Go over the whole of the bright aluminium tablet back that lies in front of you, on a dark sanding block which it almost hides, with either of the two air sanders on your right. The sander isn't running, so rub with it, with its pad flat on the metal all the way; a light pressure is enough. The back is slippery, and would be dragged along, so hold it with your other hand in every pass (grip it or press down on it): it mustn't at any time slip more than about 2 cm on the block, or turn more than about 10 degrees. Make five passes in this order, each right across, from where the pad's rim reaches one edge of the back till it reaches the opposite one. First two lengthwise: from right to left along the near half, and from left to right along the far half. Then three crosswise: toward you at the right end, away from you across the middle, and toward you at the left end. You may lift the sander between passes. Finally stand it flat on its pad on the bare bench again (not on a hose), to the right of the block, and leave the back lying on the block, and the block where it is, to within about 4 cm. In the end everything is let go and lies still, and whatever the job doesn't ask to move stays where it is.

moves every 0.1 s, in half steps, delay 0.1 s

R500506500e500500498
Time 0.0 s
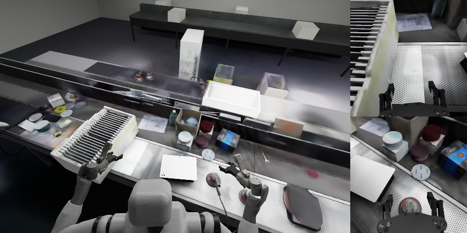C545 R593745378466556576592501540072e595749263 L403751398520559578597498476072e369740276

R498520502500498498500e497498490
R494542503501494496500e495498481
R492562501501492494500e492496471
R490578498501492496500e488494463
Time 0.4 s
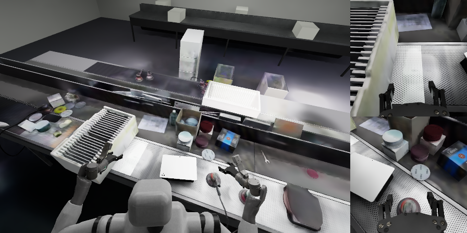C545 R593749379466555576591498542072e594748261 L403751398520559578597498476072e369740276

R487586496504494497500e487490455
R484592490506496501500e484486450
R481592485509498503500e484482448
R485590478511502504500e482478446
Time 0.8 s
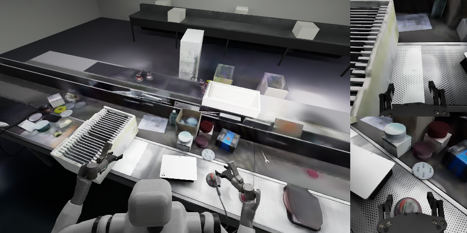C545 R590765379464551578589494545072e591746252 L403751398520559578597498476072e369740276

R488584472511508508500e482474446
R495578464512512512500e482470446
R500568458512516512500e482468450
R509560452512522512500e481468452
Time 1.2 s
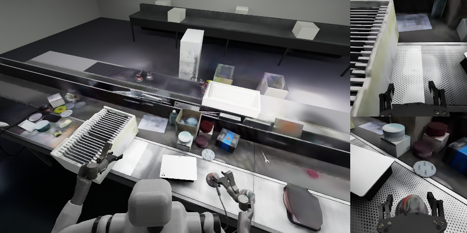C545 R589779375467539586592494539072e588741242 L403751398520559578597498476072e369740276

R515550449510522511500e481468456
R519544449507522509500e484470464
R519534453505520509500e488472472
R516526461503516508500e491478479
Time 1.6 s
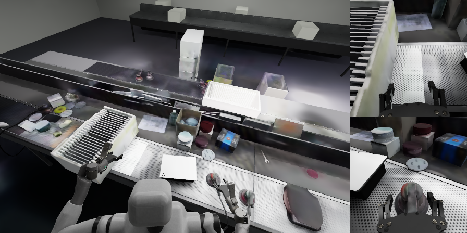C545 R593787365480528594598499521072e584735234 L403751398520559578597498476072e369740276

R512516474501510504500e494486487
R504508487e497494494
R501502496
hold
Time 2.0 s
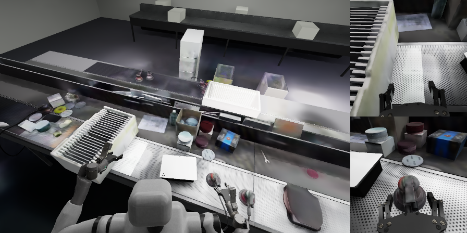C545 R594789362483528595599500517072e583733232 L403751398520559578597498476072e369740276

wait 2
R499506504
R500510510502498500500
R497522523502496500500
R497532531500494500500
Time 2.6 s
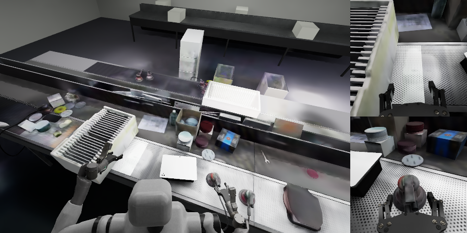C545 R594792364483528595598500518072e584735234 L403751398520559578597498476072e369740276

R493538535
R493540535
R494538529
R495534523
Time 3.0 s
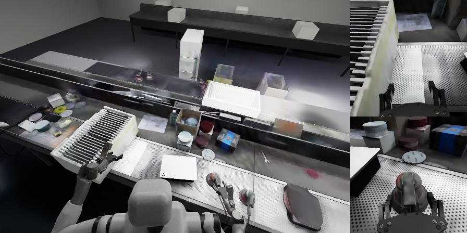C545 R593799369481528594598501520072e586740240 L403751398520559578597498476072e369740276

R496528517
R498522512
R499514506
R499512504
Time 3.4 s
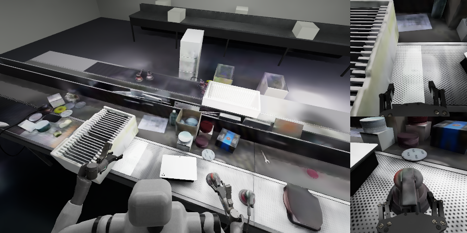C545 R593805372481527594598500520072e586744244 L403751398520559578597498476072e369740276

R498510502
R498510500
R497510496
R497510496
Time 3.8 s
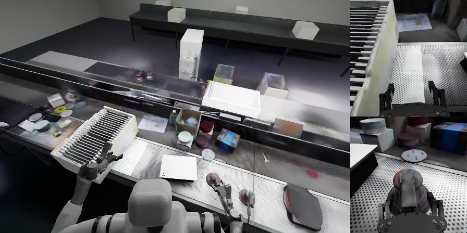C545 R593805372481526595598500520072e586745244 L403751398520559578597498476072e369740276

R497510496
R497510496
R497510496
R497510496
R497510496498498498460
R497510496498498498460
R497510496498500500460
R499510496498500500460
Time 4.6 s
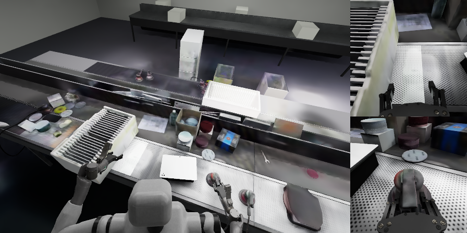C545 R593805372480526594598500521039e586745244 L403751398520559578597498476072e369740276

R502510498496500501462
R502510498496500501462
R502510498496500501462
R501510496
R501510496
R502510498
R502510498
R501510496
R501510496
R502510498
R502510498
R502504498 L508504501498500498500
R502498498 L514506500495498495500
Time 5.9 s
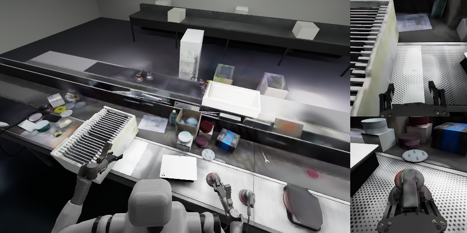C545 R593805372480526594598500521039e586745244 L404751398520559578597498476072e369739277

R502482498 L524510500493498491500e489482510
R500466500 L533510501492498489500e483470511
R501442504504498499490 L543520502486496488500
R500424510506496499490 L559526501483496482500
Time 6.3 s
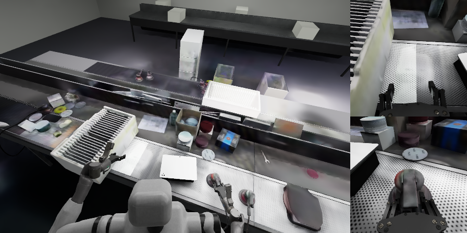C545 R593802371480529593598501520039e587742242 L409754398523563574597489478072e368737279

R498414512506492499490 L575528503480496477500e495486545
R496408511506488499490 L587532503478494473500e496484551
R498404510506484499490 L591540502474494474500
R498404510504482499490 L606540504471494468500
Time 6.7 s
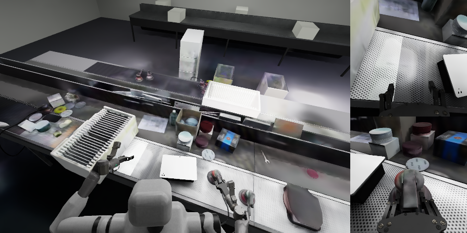C545 R592787372474527593596501526033e590736240 L425761397532569565594469486072e369738289

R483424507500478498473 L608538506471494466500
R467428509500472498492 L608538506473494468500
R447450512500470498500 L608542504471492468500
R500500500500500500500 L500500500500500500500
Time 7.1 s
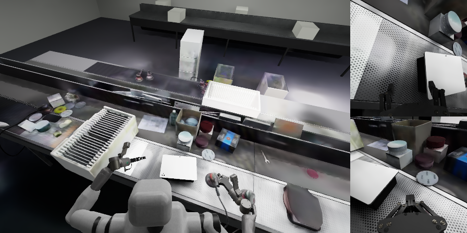C545 R587771374459526587590501543000e595730242 L447769398546572552584446500072e376746300

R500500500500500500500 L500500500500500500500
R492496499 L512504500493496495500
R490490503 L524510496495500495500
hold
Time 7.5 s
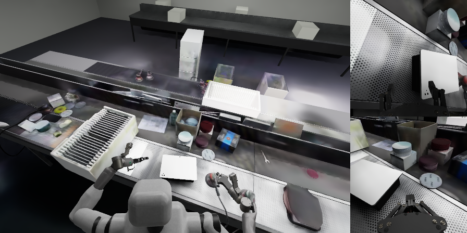C545 R586770375457526586589500545000e597729243 L450770398548572550582443503072e379748302

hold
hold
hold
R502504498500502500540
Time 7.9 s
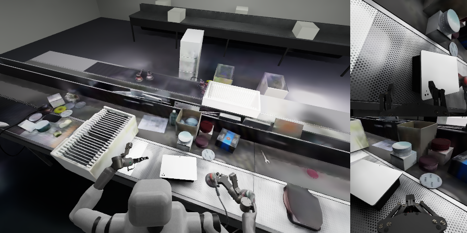C545 R586770375457526586589500545000e597729243 L450770398548572550582443503072e379748302

R503508495500502500540
R506518489500506500540
R510526484500510500540
R511538476498514500531
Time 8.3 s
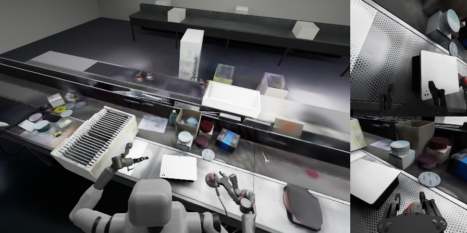C545 R587772373459526588591500542048e595730241 L450770398548572550582443503072e379748302

R512544472498516500518
R513550468498516500506
R515550465500518500500
R516546469500516500500
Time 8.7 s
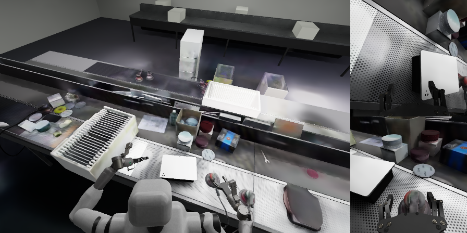C545 R590780368470527591595500531072e590731236 L450770398548572551582443503072e379748302

R512542472498514500500
R511532478498512500500
R508526483500510500500
R506518489500506500500
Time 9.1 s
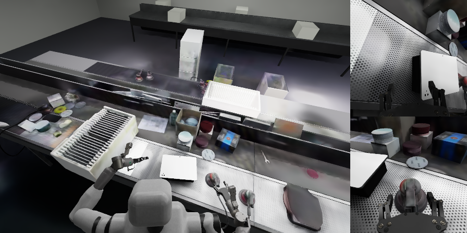C545 R592788363479528594598500522072e585733233 L450770398548572551582443503072e379748302

R503512493
R502504498
hold
hold
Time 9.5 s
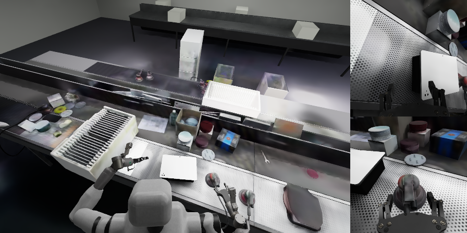C545 R593790361480528594598500520072e584733232 L450770398548572551582443503072e379748302

hold
R497504507
R496508511
R495520523
R493530531
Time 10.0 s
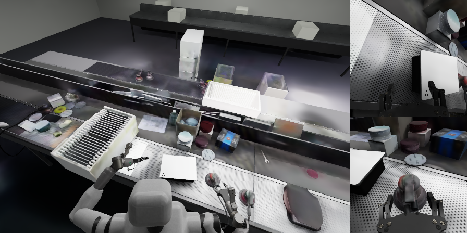C545 R593792363480528594598500520072e584735234 L450770398548572551582443503072e379748302

R491536536
R493538533
R496536527
R497532521
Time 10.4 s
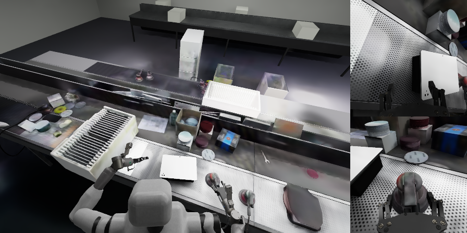C545 R591799369480528594598501520072e585741239 L450770398548572551582443503072e379748302

R498526514
R498520510
R499516506
R501512504
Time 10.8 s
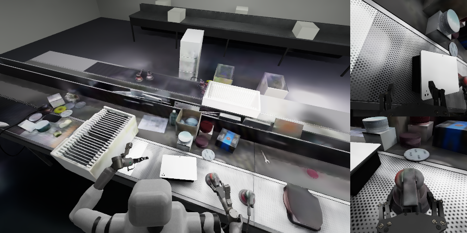C545 R591804371480528594598500521072e585745243 L450770398548572551582443503072e379748302

R500508502
R500508500
R500508498
R500508498
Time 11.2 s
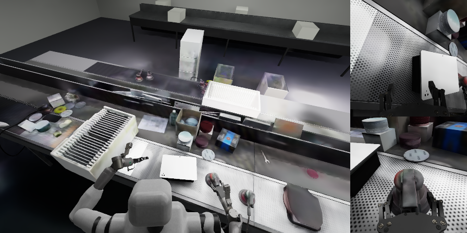C545 R591805372480527594598500520072e585745243 L450770398548572551582443503072e379748302

R499508496
R499508496
R499508496
R499508496
R499508496498502500460
R499508496498502500460
R499508496498500500460
R499508496498500498460
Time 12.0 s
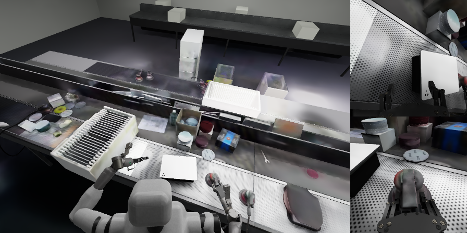C545 R591805372481527594598500520040e585746243 L450770398548572551582443503072e379748302

R500508498498500498462
R499508496498500500462
R501508496498500500462
R501508496
R499508496
R499508496
R502508498
R502508498
R499508496
R499508496
R501508496
R500502498 L504502501498500498500
R500498498 L508502501
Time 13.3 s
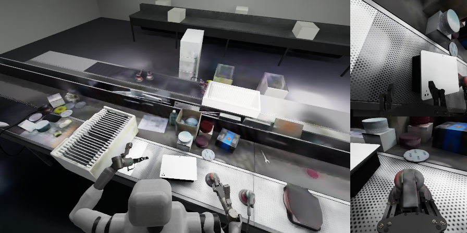C545 R591805372481527594598500520039e585745243 L450770398548572550582443503072e379748302

R500484498 L516506502495500495500
R500470498 L525510502493498491500
R501450504 L535516503490496487500
R501434510 L545518501488498486500
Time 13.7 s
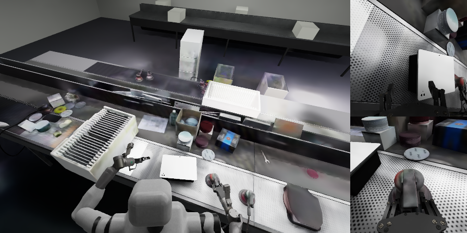C545 R590803371481530594598501520039e585743242 L454772398551571548579439506072e381750304

R500420512508494499490 L555522502485498484500
R500418510508490499490 L559522503483496482500
R500414510506488499490 L563526501481496481500
R500412512504486499490 L561528503483496480500
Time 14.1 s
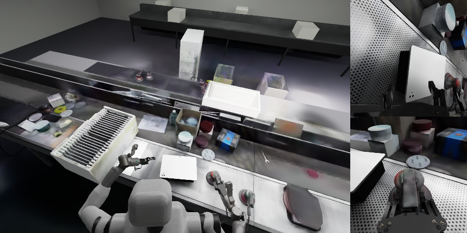C545 R590791371477529593597501524039e588738240 L465776398559569542571431515072e387754307

R494408513506482499490 L557532504485496482500
R490408514506480497490 L553534502485496482500
R470418515504476497490 L540542500486498486500
R454428517504472499490 L532546499488498490500
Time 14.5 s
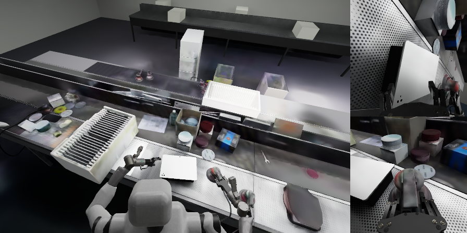C545 R589777373465529589593501536039e593732240 L476782399567565536561424524072e394759309

R436448518506468501490 L520548499493498495500e535526489
R432464520506470499490 L512548496e532526485
R426476521506472499490 L506544497
R426482521506474501490 L500542500
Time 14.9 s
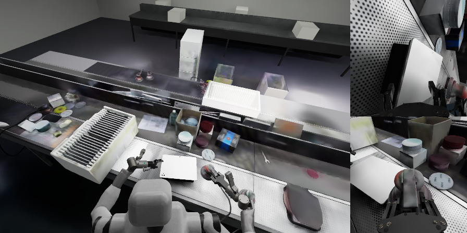C545 R577771375447529580584501555039e599729246 L480791399568564535558423528072e400763307

R424486518504474501490 L500536498
R428488517504476501490 L501530496
R432490516506480501490 L502520498e515510494
R436494516506484501490 L500514498e515510494
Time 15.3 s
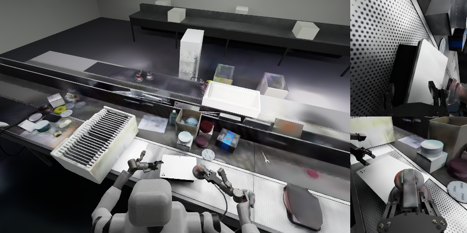C545 R562772377435529570573502568039e604729254 L480797399568564535558423528072e401764306

R443496513506492501490 L500506500
R449496510506496501490
R457494509507498503490
R463490508507498503490
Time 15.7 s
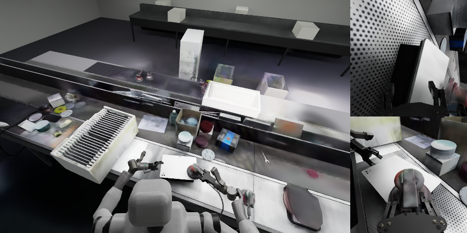C545 R553775378432529567570502571039e605730258 L480798399568564535558423528072e403765305

R475486508506498501490
R481484507
R489482508
R493482505
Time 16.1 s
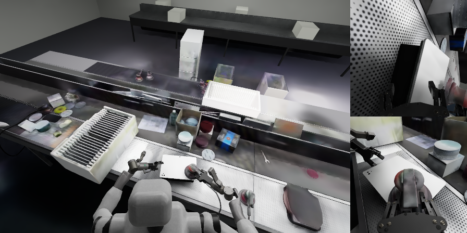C545 R549776379431529567570501571039e605731259 L480798399568564534558423528072e403765305

R495482505
R495482507
R495482507
R495480507
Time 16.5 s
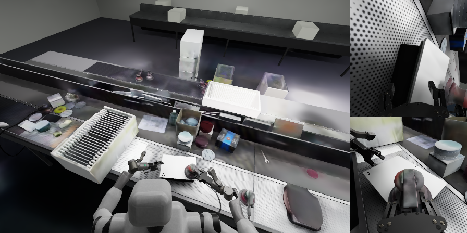C545 R548776379431529567570501572039e605731259 L480799399568564534558423528072e403765305

R497484505
R499488504
R500494502
R500496502
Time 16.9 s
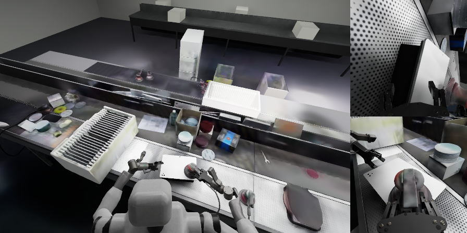C545 R548774379431527567570500572039e605731259 L480799399568564534558423528072e403765305

hold
hold
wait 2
R500506498 L500508498
R500512498498500502490 L499514496
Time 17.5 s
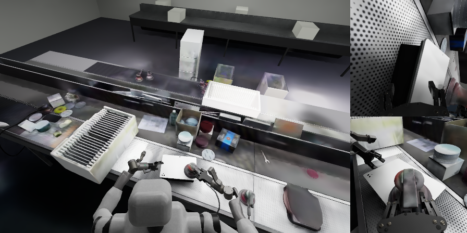C545 R548774379431527567570500572039e605732259 L480799399568564535558423528072e403765305

R502520498 L501524494
R502524498496500503490 L501532494
R501524496 L501530492
R501522496498500502490 L501524492
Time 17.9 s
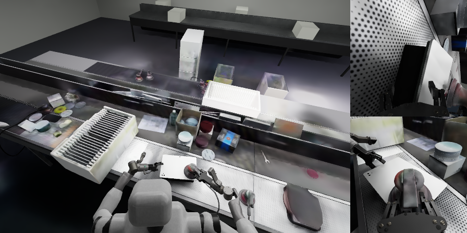C545 R548777379430526567569502572039e605733260 L480803399568564535558423528072e403766304

R500520498 L499520492
R500520498498500502490 L496522488
R500516498 L494528487
R502514498 L491534483
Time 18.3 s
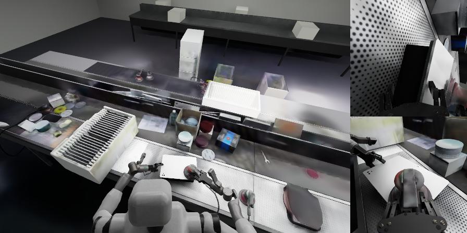C545 R548780379430526567569503572039e604734261 L480804399569562536556422527073e403766303

R500512498 L491540481494500503500
R500512498 L489546477495502505500
R500510498 L487550478493502507500
R500508498 L486554476491500507500
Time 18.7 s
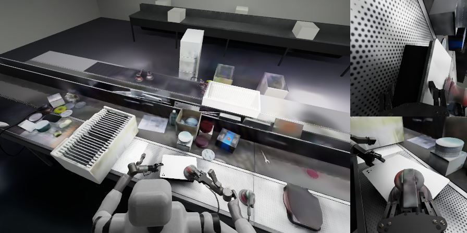C545 R548782379430526567570503572039e604735261 L480805399571560537554420525073e403766302

R500506498 L486552474491500509500
R500506498 L484552474491502509500
R500506498 L484552476492502511500
R499504496 L484552476492502511500
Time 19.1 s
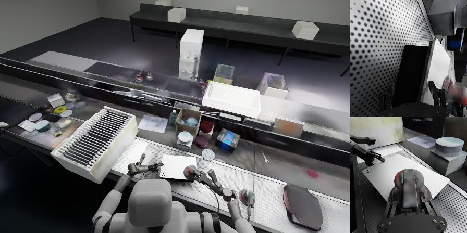C545 R548783379430526567569504572039e604735261 L481805399572559537553419525073e403766302

L484552476492502511500
L484552474492502511500
L484552474492502511500
L484552474492502511500
R500504500 L484552474490500512500
R500506500 L484552474490500512500
R500504500 L484552474492502511500
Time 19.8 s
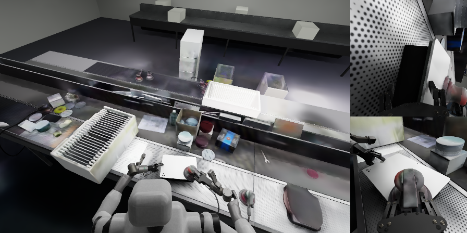C545 R548783378430526566569504572039e604735261 L481805399572559537553419525073e403766301

L484552476492502511500
L484552476492502511500
L484552474490502512500
L484552474490502512500
L484552474490502512500
L484552476492502511500
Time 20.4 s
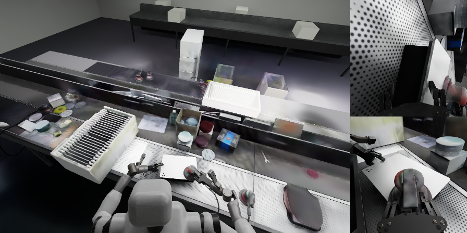C545 R548783378430526566569503572039e604735261 L481805399572559537553419525073e403766301

L484552476492502511500
R494502501 L484552476492502511500
R488502500 L484552474490500512500
R482502501 L484552474490500512500
R480502499 L484552476492502511500
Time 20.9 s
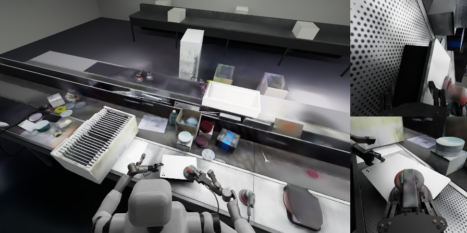C545 R547783379430525567570503572039e603736261 L481805399572559537553419525073e403766301

R479502497 L484552476492502511500
R479502497 L484552474492502511500
R479502497 L484552474490502512500
R477502497 L484552476490502512500
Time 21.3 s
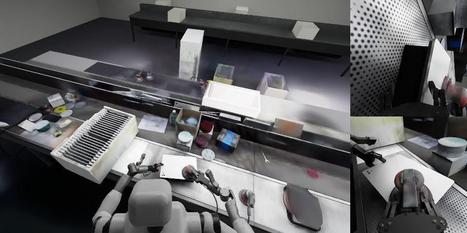C545 R544783379430525567570503571039e603737261 L481805399572559537553419525073e403766301

R477504497 L484552476490502512500
R477504497 L484552476492500511500
R479504497 L484552474492500511500
R479506495 L486552474492502511500
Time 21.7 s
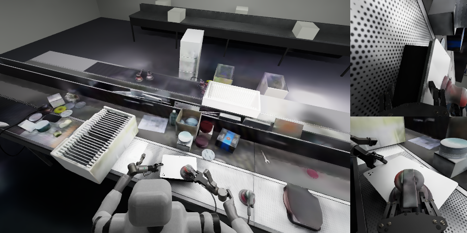C545 R541783380430525567570503571039e602738262 L480805399572559537553419525073e403766302

R479506495 L484552474490502512500
R477506495 L484552474490502512500
R477508493 L486552474492502511500
R477508493 L486552476492502511500
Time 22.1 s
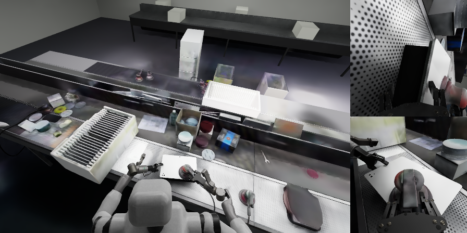C545 R537783380430525567570503571039e602739262 L480805399572559537553419525073e403766301

R477508493 L486552476492502511500
R477504493 L486552474490502512500
R477506493 L486552474490502512500
R477506493 L486552474490502512500
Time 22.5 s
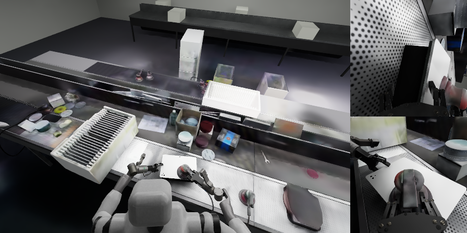C545 R534783380430525567570503571039e601740262 L480805399572559538553419525073e403766301

R477502493 L486552474492502511500
R477500493 L486552474492502511500
R475496496 L486552474492502511500
R477498497 L486552474490502512500
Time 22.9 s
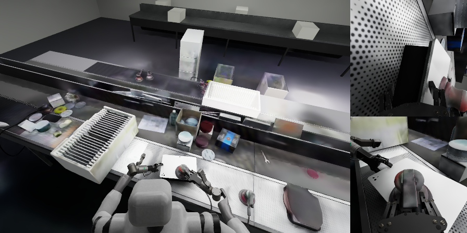C545 R530783380430526567570503571039e600741263 L480805399572559538553419525073e403766301

R477500497 L486552474490502512500
R479500497 L486552474490502512500
R479500497 L486552474492502511500
R480500499 L486552474492502511500
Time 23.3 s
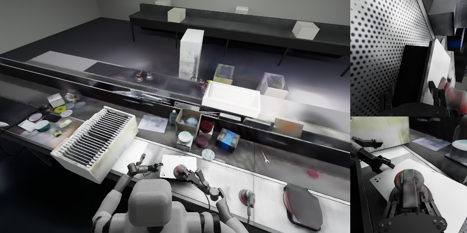C545 R527783380430526567570503571039e600743263 L480805399572559537553419525073e403766301

R480500499 L486552474492502511500
R479500497 L486552474490502512500
R479500497 L486552474490502512500
R477502497 L486552474492502511500
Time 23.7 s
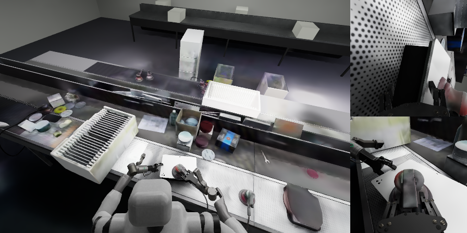C545 R524783380430526567570503571039e599744264 L480805399572559537553419525073e403766301

R477502497 L486552474492502511500
R479502497 L486552474492502511500
R479502497 L486552474490502512500
R479500497 L486552474490502512500
